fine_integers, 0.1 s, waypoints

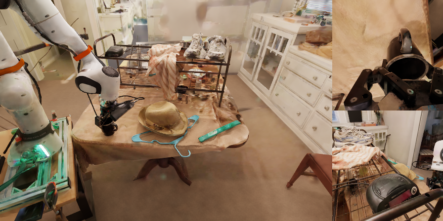R 295 14 64, -18 26 -95, -82 -57 0, 75. Camera 270 -804 675, 35 74 -57, 91 -42 0
29494,1430,6373,-26270,13640,4228,7517

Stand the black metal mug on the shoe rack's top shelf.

30493,2219,10132,-26336,13698,4195,3503
